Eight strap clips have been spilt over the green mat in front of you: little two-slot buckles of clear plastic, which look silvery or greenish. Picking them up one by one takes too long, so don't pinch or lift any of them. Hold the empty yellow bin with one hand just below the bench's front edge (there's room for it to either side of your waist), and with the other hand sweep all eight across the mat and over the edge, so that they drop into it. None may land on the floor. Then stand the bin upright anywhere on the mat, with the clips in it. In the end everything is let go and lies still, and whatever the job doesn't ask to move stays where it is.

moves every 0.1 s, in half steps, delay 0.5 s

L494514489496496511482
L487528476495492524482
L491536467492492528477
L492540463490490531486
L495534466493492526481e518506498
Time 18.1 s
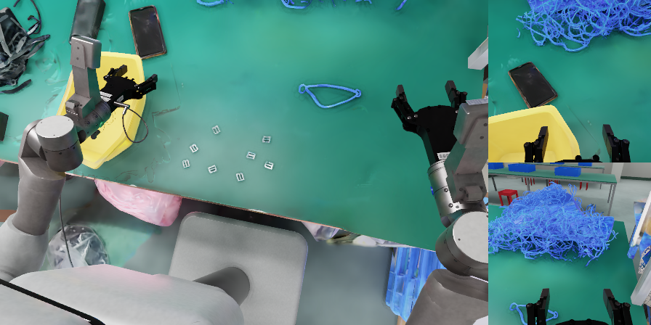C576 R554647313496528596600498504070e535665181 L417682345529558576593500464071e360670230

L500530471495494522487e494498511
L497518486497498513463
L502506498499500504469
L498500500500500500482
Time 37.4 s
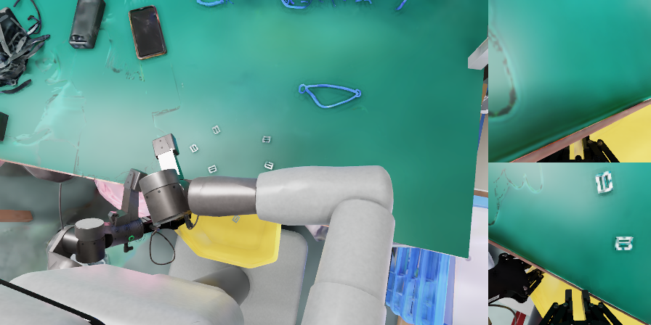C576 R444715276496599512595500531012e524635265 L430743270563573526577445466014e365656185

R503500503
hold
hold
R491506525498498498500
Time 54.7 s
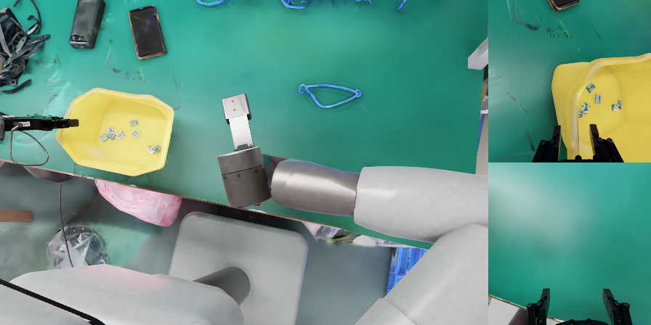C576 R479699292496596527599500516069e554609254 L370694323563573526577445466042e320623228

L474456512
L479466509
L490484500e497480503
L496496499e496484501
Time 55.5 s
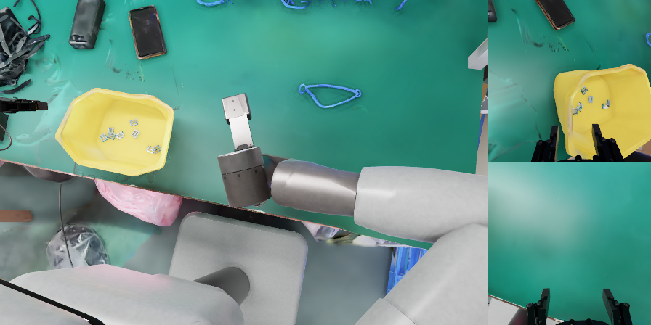C576 R479699292496596527599500516069e554609254 L362676327564572526576445465043e318618230

L502504498
hold
hold
hold
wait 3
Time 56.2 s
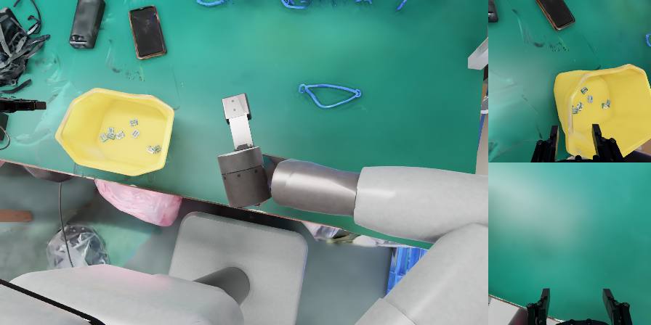C576 R479699292496596527599500516069e554609254 L362677326564573525576445465043e318616230

hold
hold
hold
hold
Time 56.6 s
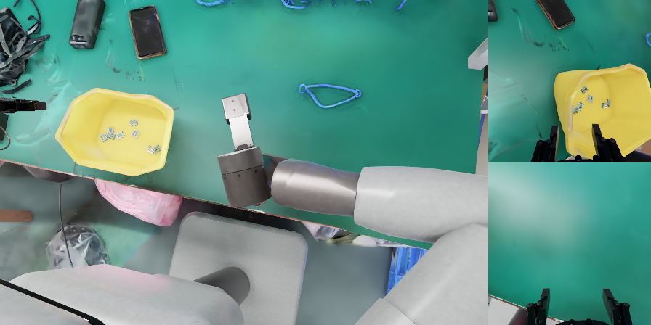C576 R479699292496596527599500516069e554609254 L362677326564573525576445466043e318616230

hold
hold
hold
hold
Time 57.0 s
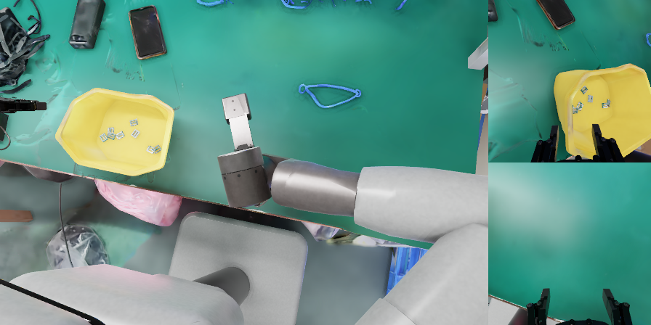C576 R479699292496596527599500516069e554609254 L362677326564573525576445466043e318616230

done
